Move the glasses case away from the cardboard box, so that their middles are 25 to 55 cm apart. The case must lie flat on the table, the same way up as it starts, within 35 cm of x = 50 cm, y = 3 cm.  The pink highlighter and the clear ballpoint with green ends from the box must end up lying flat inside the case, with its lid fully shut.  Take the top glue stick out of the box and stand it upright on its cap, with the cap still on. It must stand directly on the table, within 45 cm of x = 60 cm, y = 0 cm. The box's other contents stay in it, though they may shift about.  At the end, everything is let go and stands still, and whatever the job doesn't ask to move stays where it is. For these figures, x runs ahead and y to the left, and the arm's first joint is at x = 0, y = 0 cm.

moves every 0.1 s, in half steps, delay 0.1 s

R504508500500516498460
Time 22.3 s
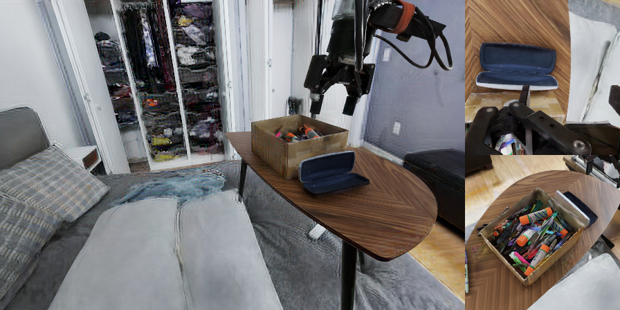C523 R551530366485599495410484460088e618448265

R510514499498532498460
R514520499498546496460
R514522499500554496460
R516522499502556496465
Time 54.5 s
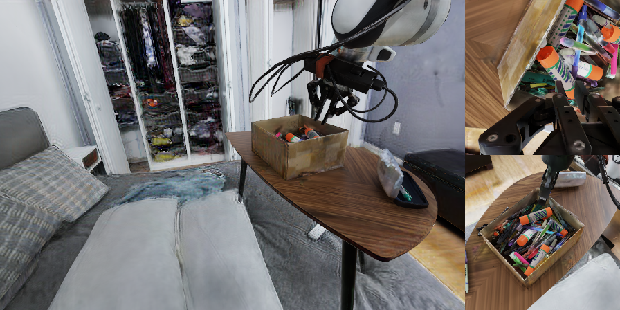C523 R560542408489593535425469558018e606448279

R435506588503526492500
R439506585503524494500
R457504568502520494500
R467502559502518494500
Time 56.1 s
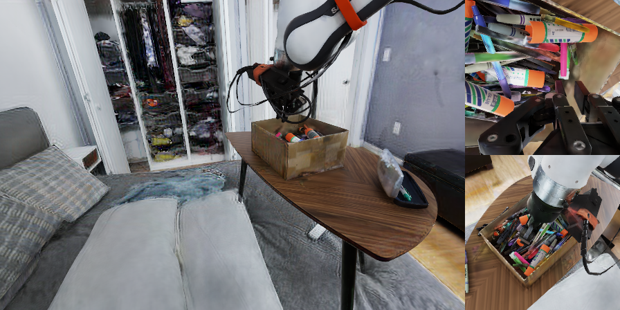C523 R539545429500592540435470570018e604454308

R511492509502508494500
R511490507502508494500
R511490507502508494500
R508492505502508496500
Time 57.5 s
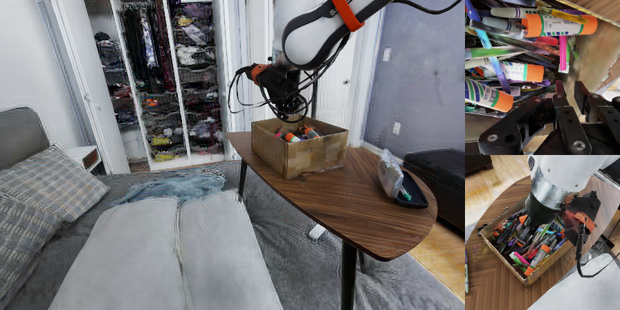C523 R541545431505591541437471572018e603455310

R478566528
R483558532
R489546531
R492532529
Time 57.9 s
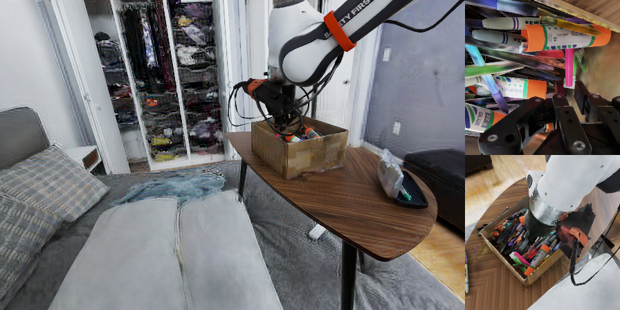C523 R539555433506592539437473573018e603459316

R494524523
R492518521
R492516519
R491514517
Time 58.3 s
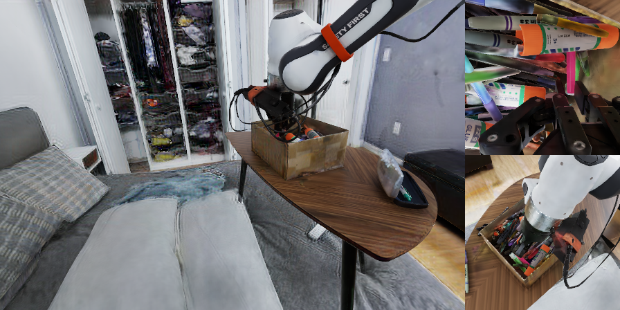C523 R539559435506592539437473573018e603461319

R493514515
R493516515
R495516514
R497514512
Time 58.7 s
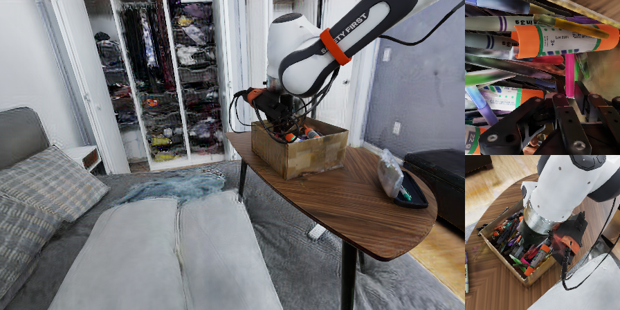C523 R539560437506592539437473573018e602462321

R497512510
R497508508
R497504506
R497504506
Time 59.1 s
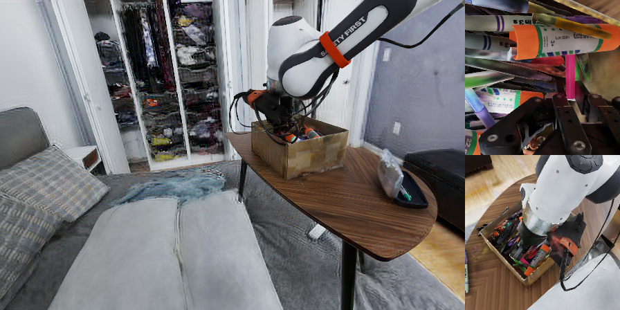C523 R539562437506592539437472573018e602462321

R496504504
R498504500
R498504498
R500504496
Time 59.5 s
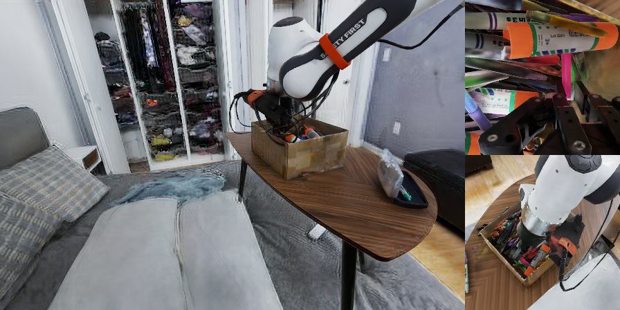C523 R538562439504591541437471572018e602463322

R502502496
R504502496
R504500496
R504500496
R504500496
R504500496498502498482
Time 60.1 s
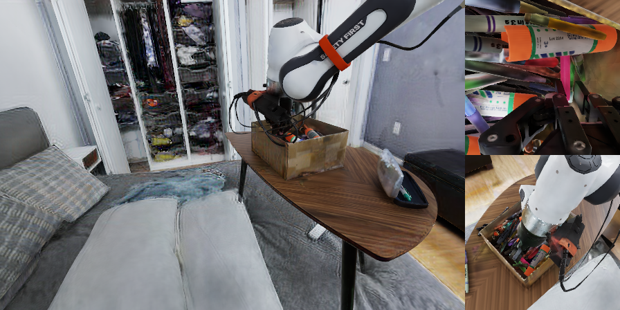C523 R538562439504591541437470572018e602463322

R506500496498502498482
R504498496498502498486
R504498498498502498490
R504498498498502498490
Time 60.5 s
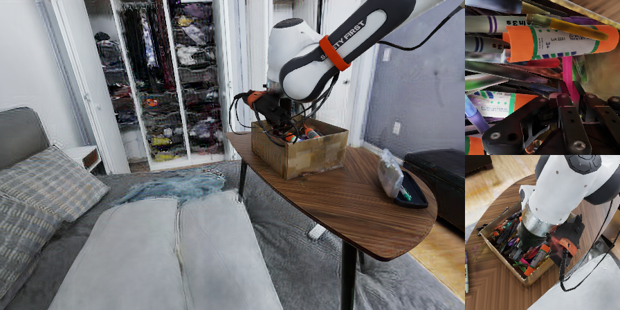C523 R538562438504591541437470572011e602463322

R504498498498502498490
R514488503
R527480508
R537470515
R546462520
R548450520498496502490
R548440518496492502490
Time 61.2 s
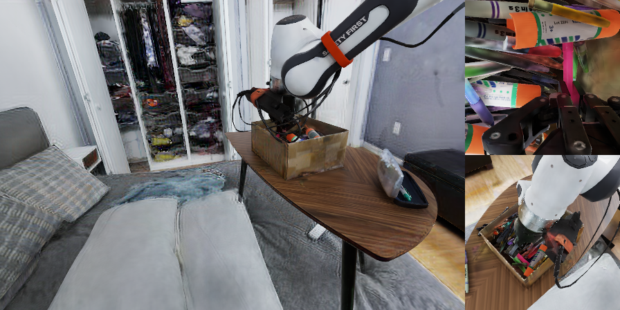C523 R542560440505591540439471574010e603462321

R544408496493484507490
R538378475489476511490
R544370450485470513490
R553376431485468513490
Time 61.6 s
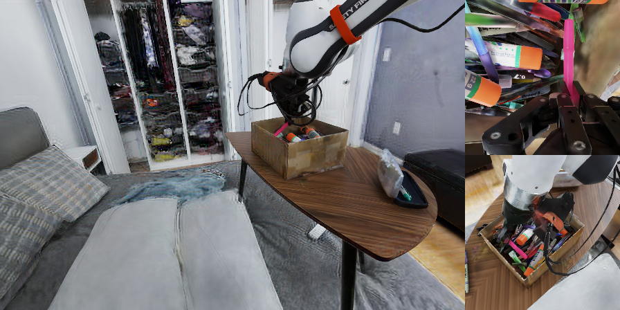C523 R549549440500593536437472572010e606458315

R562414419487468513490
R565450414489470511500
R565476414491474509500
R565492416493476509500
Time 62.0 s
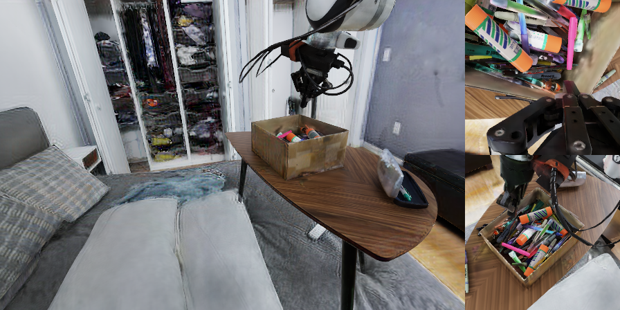C523 R557536430488595527431472567000e608452303

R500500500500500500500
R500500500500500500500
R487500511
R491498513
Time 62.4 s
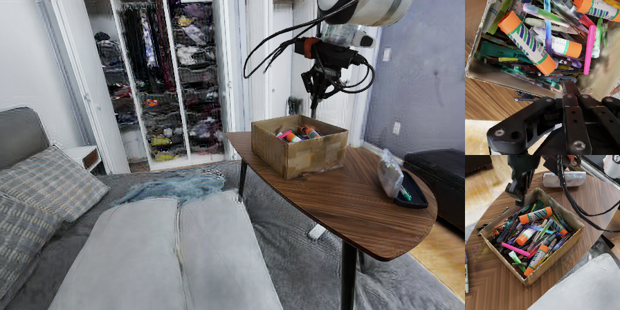C523 R562536424486596524429473565000e607450296

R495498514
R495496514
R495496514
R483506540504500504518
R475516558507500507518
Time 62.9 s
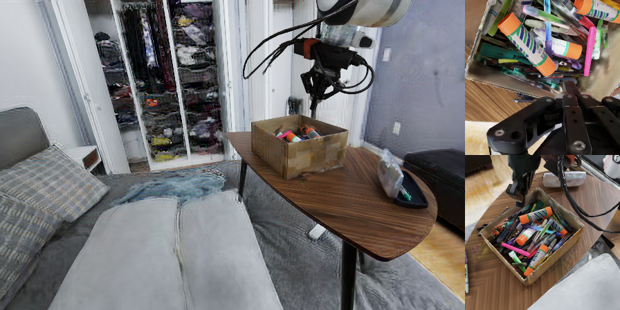C523 R561537424486596524429474565002e608450297

R470522573509500509514
R477518564509500507500
R479516560509500507500
R479510556508500505500
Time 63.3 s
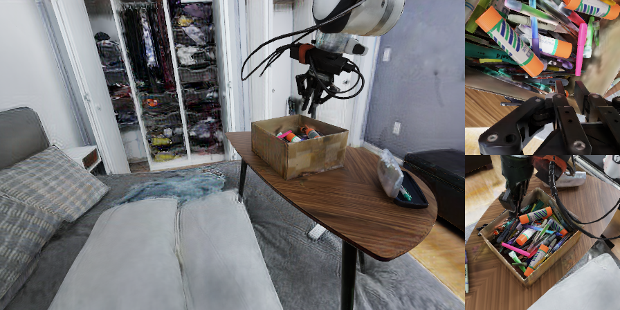C523 R558540430483595525430470565018e609452303

R478508552508500505500
R478506548508500505500
R478504544508500503500
R479504540508500503500
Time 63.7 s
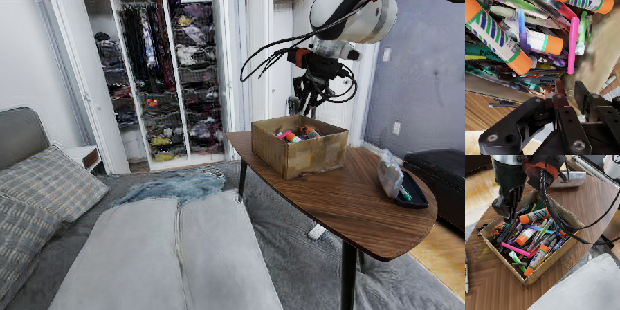C523 R557542434481595526431468565018e609454307

R481502538508500503500
R481502538508500503500
R483502538508500503500
R485500531506500502500
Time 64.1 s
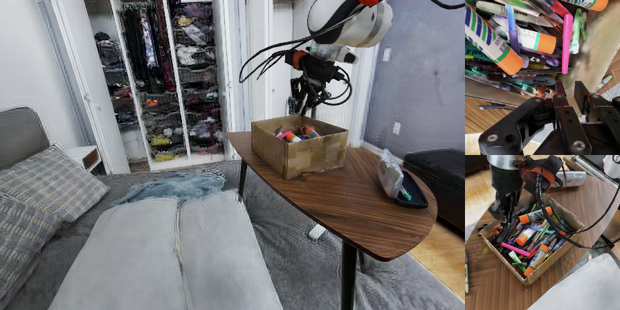C523 R555543437479594527432466565018e610455310

R488498527506500502500
R490496523506500502500
R492496521506500502500
R493494519506500500500
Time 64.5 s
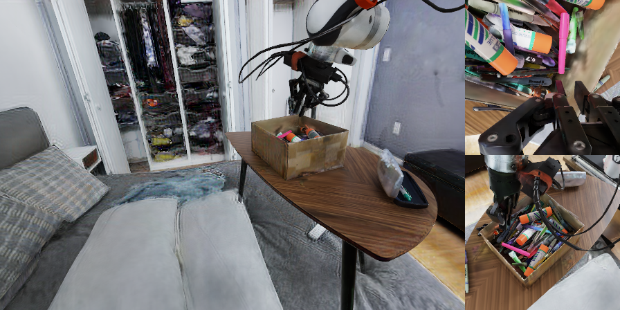C523 R555544439479594528432466565018e610456312

R493494519506500500500
R493496515
R495498510
R498500506
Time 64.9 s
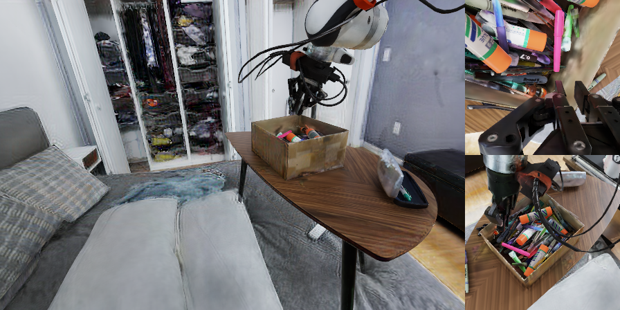C523 R554543440479593529432464564018e610456312

hold
hold
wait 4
R494530498492500503500
R490554497486502503500
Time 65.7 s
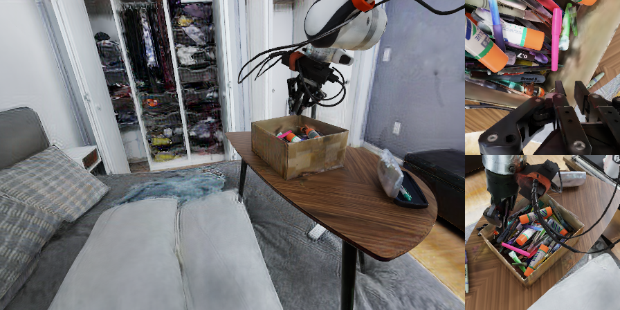C523 R553543441479593530432464564018e610456314

R486564497484502503500
R484564503488500503500
R487554509492500503500
R489542511
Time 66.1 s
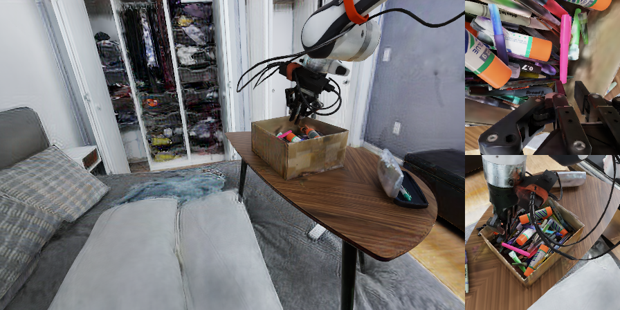C523 R552552441478594525433467566018e610459318

R491532513
R491524511
R493520509
R493518509
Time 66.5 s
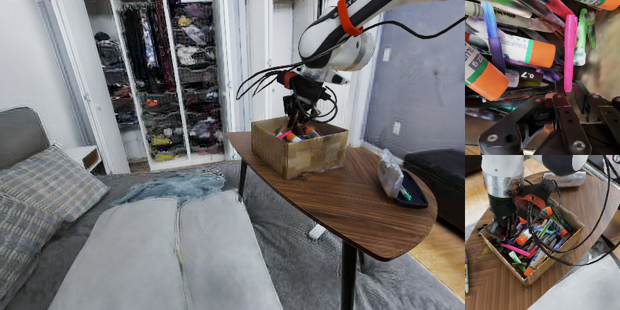C523 R551558442477595524433467567018e610461321

R495514508
R495514508
R495514508
R495512506
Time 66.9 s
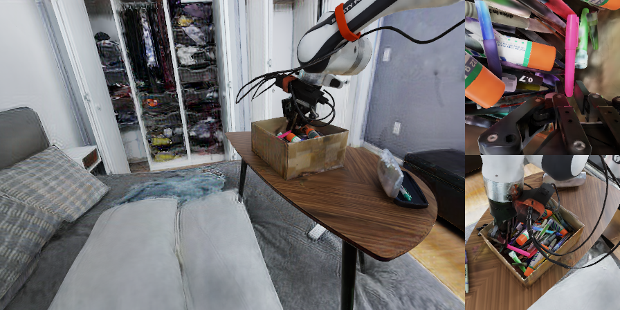C523 R550560442477595524433467567018e610462323

R496510504
R498510502
R498510502
R498510502
R498510502
R500510502
R500510500
R500510500
R500510500
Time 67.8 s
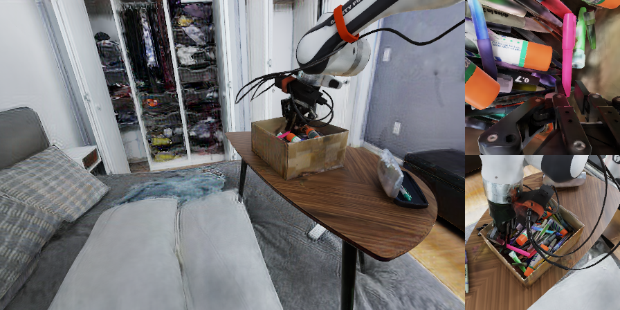C523 R549560443477594524433467567018e609463323

R500510500
R500510500
R500510500
R500510500
R498504494495502488500
R495496490490504475500
R493500487488504473500
R489502483488504475500
R493502487491504485500
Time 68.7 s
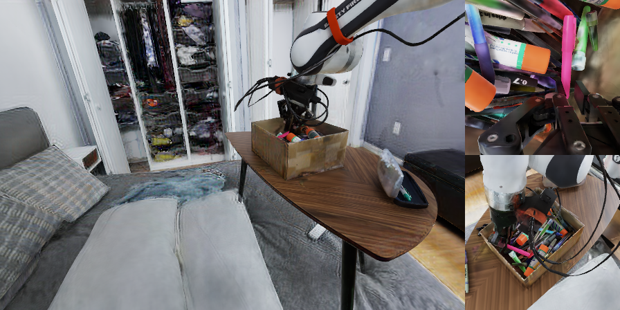C523 R548560443487596523431475568018e607464324

R499504488491502491500
R505506490492502497500
R509506489494500497500
R509506489494500497500
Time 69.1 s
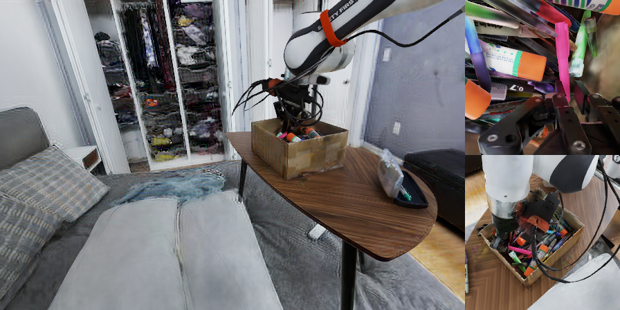C523 R547561443491597522431478569018e605465325

R509506489494500497500
R509506489494500498500
R509504489494500498500
R509504489494500498500
R509504489494500498500
R509504489494500498500
R509504489
R509504489
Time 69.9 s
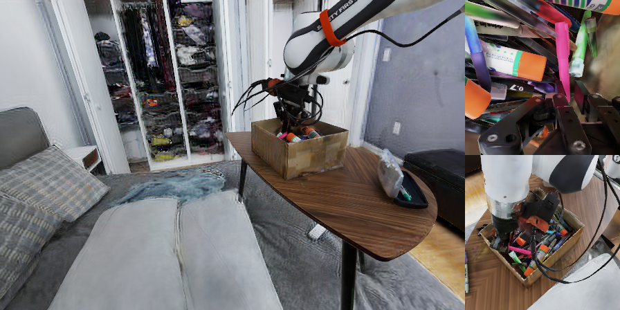C523 R547561443492597521431479569018e605465326

R509504489
R509504489
R509504489
R507504491501500492500
R507506493505500486500
R506506496510500479500
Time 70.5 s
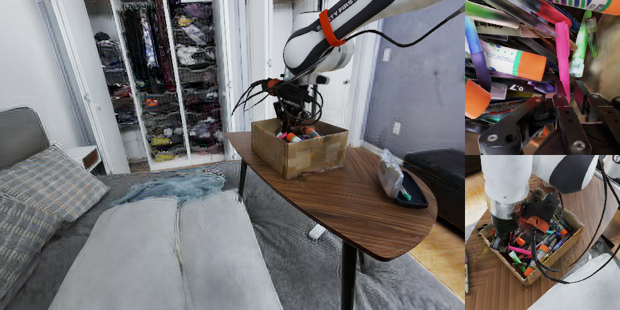C523 R547561443493597521431480569018e605465326

R506504496514500477500
R506504498514500479500
R506504500514500481500
R506504498511500487500
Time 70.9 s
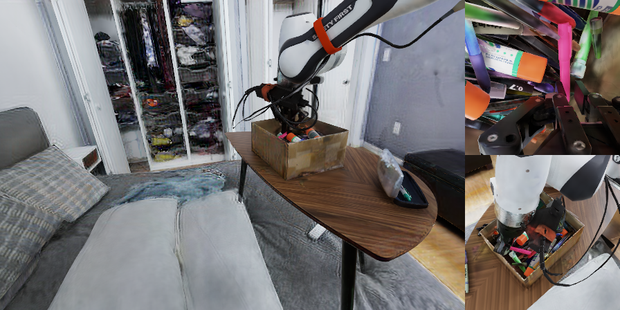C523 R547561443504596527428484568018e602465325

R506502498507500493500
R506502498
R506502498
R506502498
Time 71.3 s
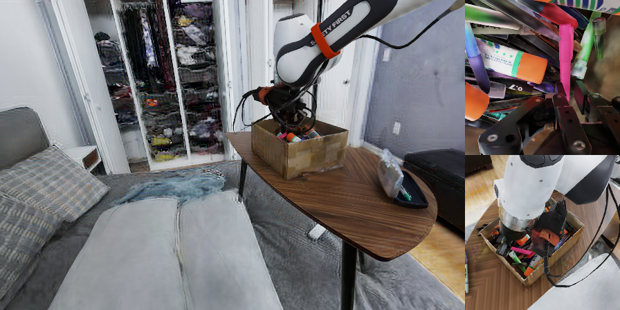C523 R547561443508595530427485567018e600465325

R506502498
R506502498
R506502498
R506502498
R506502498
R506502498
R506502498
R506502498
R506500498504500500483
R506500498504500500483
R504500498504500502486
R502500500504500502490
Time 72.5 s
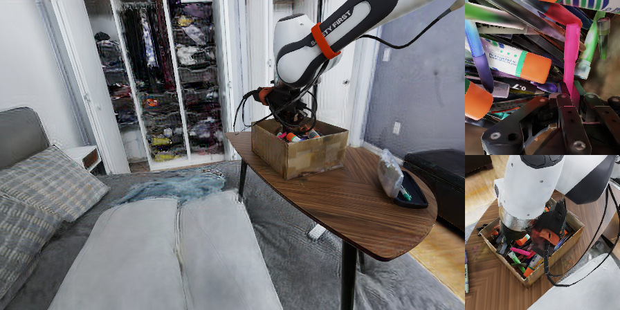C523 R547561443509595529427486567011e600465325

R502500500504500502490
R502500500504500502490
R502472498
R502446498
R502404498504496506490
R502362496505492508490
R516352473503486510490
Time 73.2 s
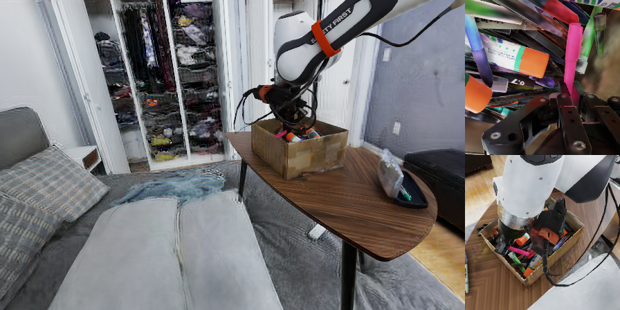C523 R548558444509595530427485567010e601464323

R532358447501482512490
R548398424499482512490
R561436407499482510490
R566464396501484508490
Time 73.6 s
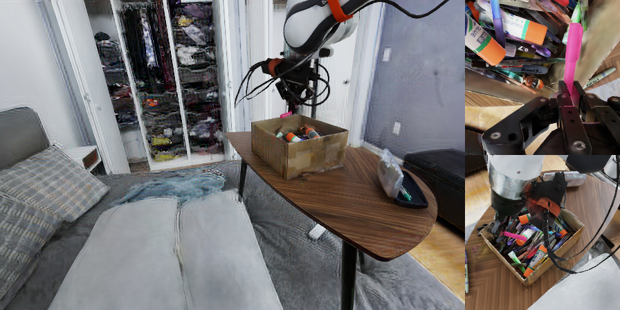C523 R552542441503595531425482564010e603458315

R545476416503486508490
R545480418507486507490
R547478416507486509490
R557478411509486509490
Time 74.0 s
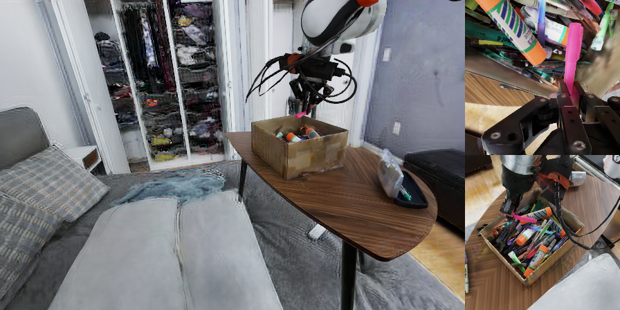C523 R560541431500596528422482560010e606453304

R550474428509490507490
R554474425511490507490
R556474421511488509490
R563476415509486509490
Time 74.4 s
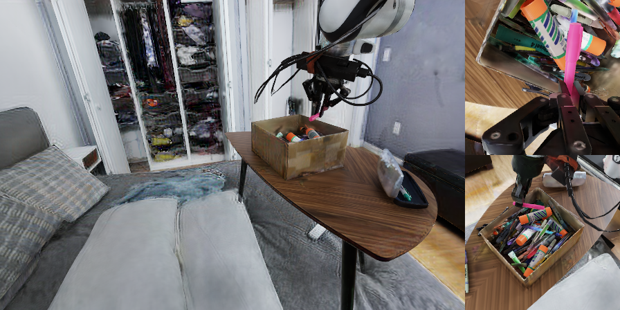C523 R567541422496596528421480558010e608449294

R552476429511490507490
R554476427511490507490
R554478423511488509490
R559480417511488509490
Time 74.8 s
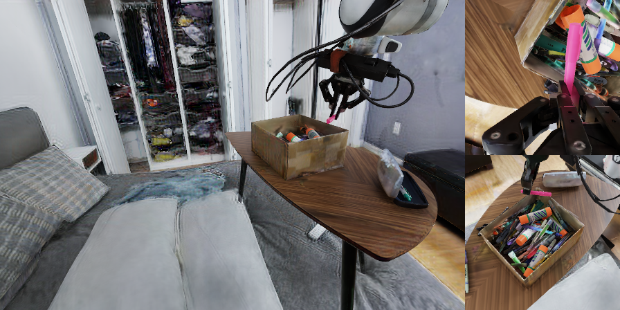C523 R575541413493596527419478555010e609448283

R547478434513490509490
R547478432513490509490
R546478426513488509490
R556480419513488509490
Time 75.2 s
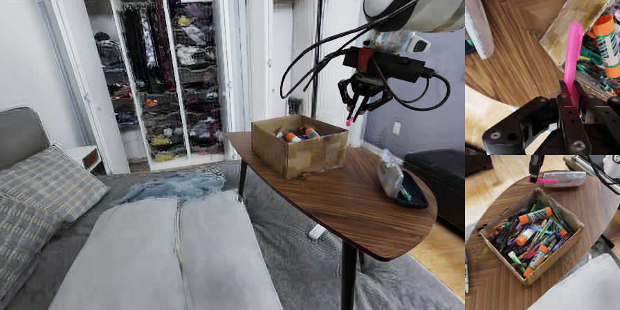C523 R583541404489596527418476552010e611447273

R543480434513490507490
R542480428511490509490
R544482424511488509490
R551484416509486509490
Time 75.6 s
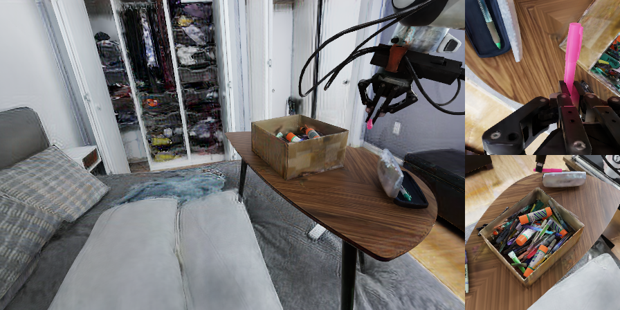C523 R591541396486595528417474549010e613448263

R538484429509488509490
R538482425509488509490
R540482420509488509490
R549484414509486511490
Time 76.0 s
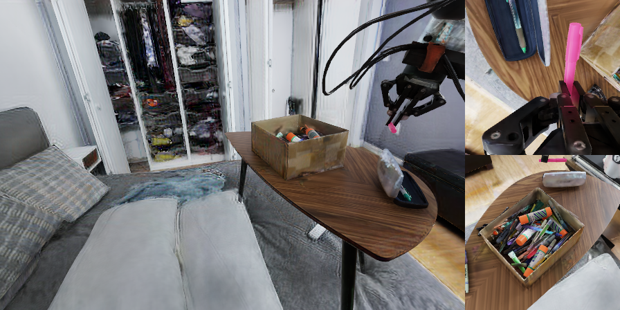C523 R599541388483595528416472546010e616450254

R534484429509490509490
R534496429511488511490
R536508427511486511490
R531510435509488509490
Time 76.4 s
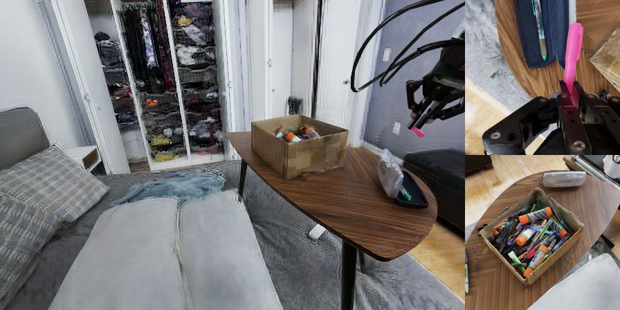C523 R606541379479594527415469542010e618453245

R514532455509488509490
R496550472511488507490
R487564485511488507490
R482564497511492507490
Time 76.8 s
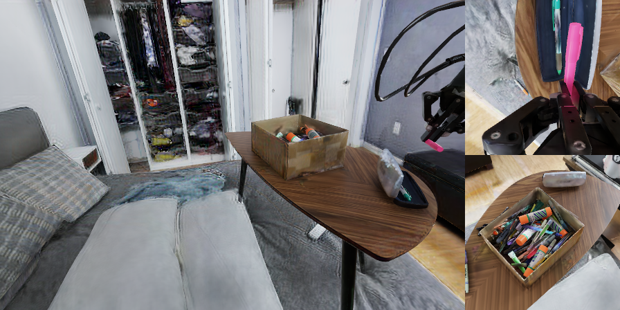C523 R609547372475593525414466538010e620455240

R482558505510494505490
R485546511510496505490
R489536513510496503490
R491526513510498503490
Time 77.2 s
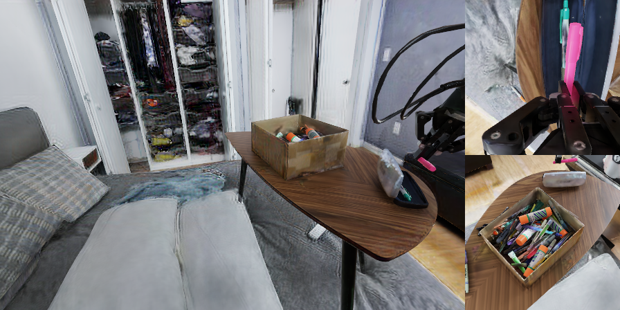C523 R607557371473593525414465536010e622453244

R495520512512498503490
R495516512512498503490
R495514510512498503490
R495514510510498503490
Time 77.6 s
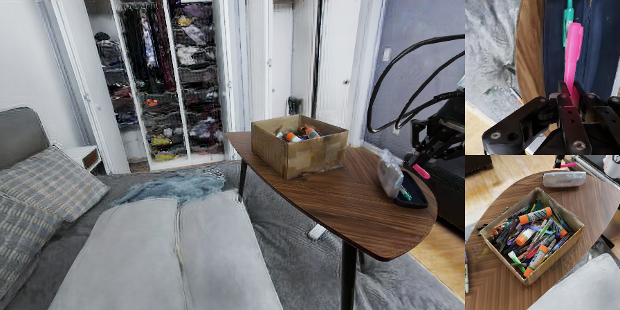C523 R606561372472593525413465536010e622452248

R497514510510500503490e493496507
R499508510510500503490e490498503
R501502510510500501490
R503498510512498499490
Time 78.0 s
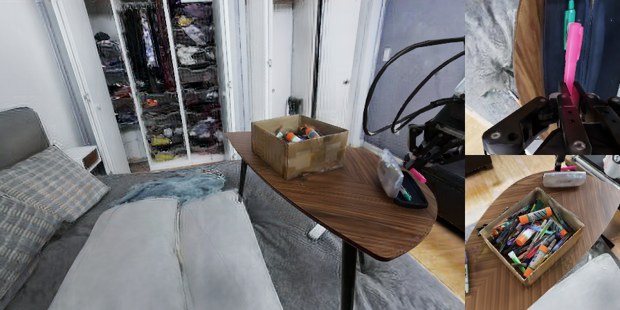C523 R605564372471593524414464536010e622451250

R503494510512498499490
R503492508512500499490
R503492508512500499490
R504494504510500499490
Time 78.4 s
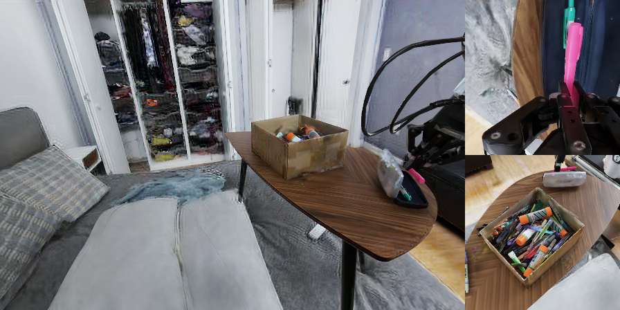C523 R604564373471592526414463535010e622451250

R506496500506500500490
R506496498
R502494498
R500494498
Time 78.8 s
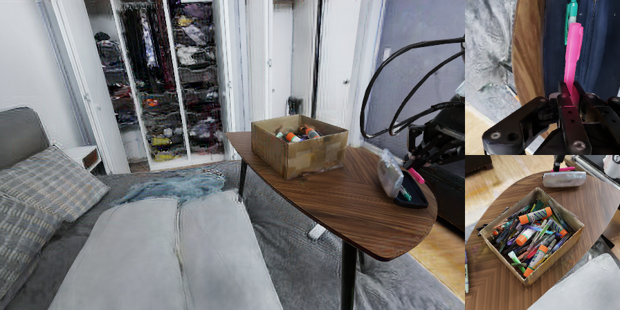C523 R605564373471592528414462534010e621451250

R498496498
hold
hold
hold
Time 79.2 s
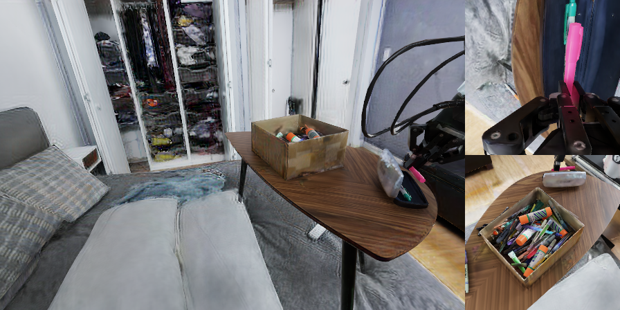C523 R605563373471591529414462533010e621452249

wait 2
R496514500
R492526501500502504490
R490532501
R490530503
R490528505
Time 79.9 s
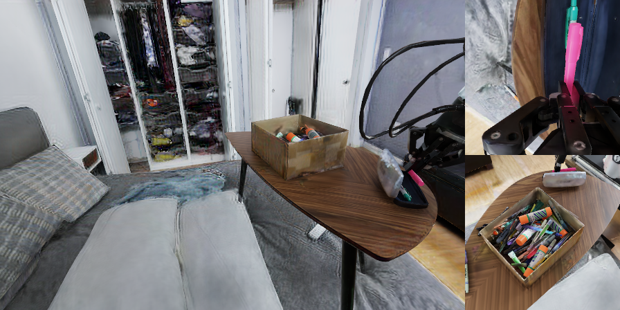C523 R604565372470591530415461534010e621451249

R493526507500500502490
R493526509
R493526509500500504490
R493526509
